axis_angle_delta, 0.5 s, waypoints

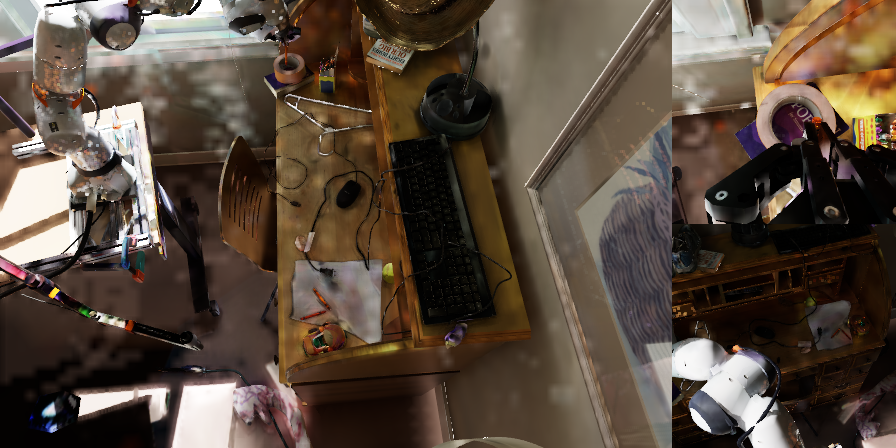R 673 292 201, 16 41 -90, 94 -34 1, 6. Camera 497 -978 1320, 12 43 -90, 96 -28 -1

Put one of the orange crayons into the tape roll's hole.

position: 1.9 5.7 -4.3; rotation: 0.66 0.03 -0.75 2.2; gripper: 0.0
